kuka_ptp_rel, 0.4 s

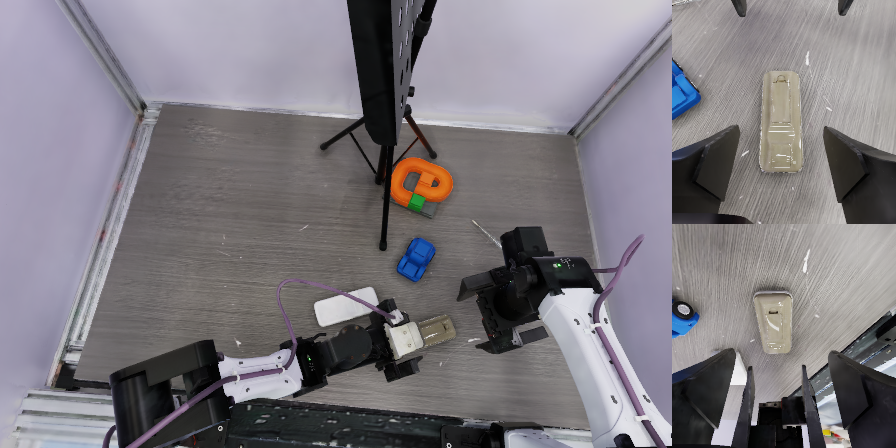R joints 5 82 63 -72 0 76, 221 -249 112, -1 0 -100, -94 -34 1, 86. L joints -66 106 43 45 3 2, 188 -136 75, 34 -89 -31, -93 -36 0, 79. Camera 61 6 892, 40 2 -92, 7 -100 1

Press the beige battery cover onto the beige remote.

END
